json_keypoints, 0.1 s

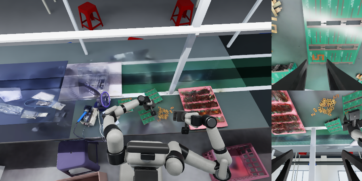R 277 -243 338, 54 1 -84, -3 100 -1, 89. L 440 -40 44, 0 -1 -100, -41 91 -1, 35. Camera -115 40 1259, 52 3 -85, 5 -100 -1
{"right": {"points": [212.1, -243.9, 438.9, 278.9, -297.2, 338.5, 275.8, -188.0, 337.9]}, "left": {"points": [440.1, -38.5, 164.3, 429.1, -14.7, 44.0, 451.6, -64.6, 44.5]}}

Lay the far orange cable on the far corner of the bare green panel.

{"left": {"points": [441.7, -36.5, 190.7, 430.7, -11.9, 70.6, 453.4, -61.1, 70.7]}}
